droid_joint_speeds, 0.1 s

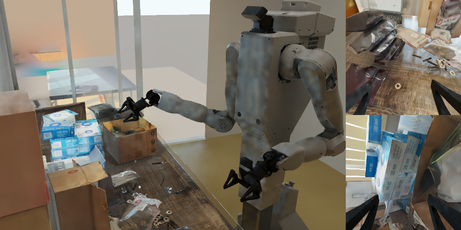R joints 5 -9 -42 108 -98 -36 -42, 503 -599 248, 88 -18 -45, -48 -17 -86, 75. L joints -31 3 2 -126 5 26 1, 444 234 185, 93 -3 -36, -2 -100 3, 89. Torso joints -172. Base. Head -24 52. Camera 1203 944 867, -53 -78 -34, -83 56 0

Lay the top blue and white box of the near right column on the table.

[-0.54, 0.00, 0.01, -0.69, -0.13, 0.21, 0.27, 0.14, 0.00, 0.00, 0.00, 0.00, 0.00, 0.00, 0.00, 0.01, 0.000, 0.000, 0.000, 0.00, 0.00, 0.00]
